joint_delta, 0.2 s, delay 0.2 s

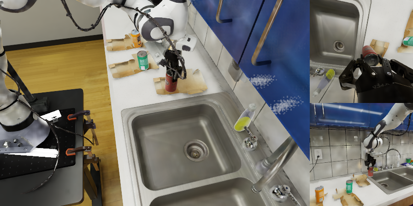R joints 4 24 4 -108 -2 133 -5, 635 83 155, 2 1 -100, -18 98 0, 58. Camera 407 -573 789, 14 62 -77, 97 -22 0

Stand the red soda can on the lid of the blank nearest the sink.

R557546495565493468642460
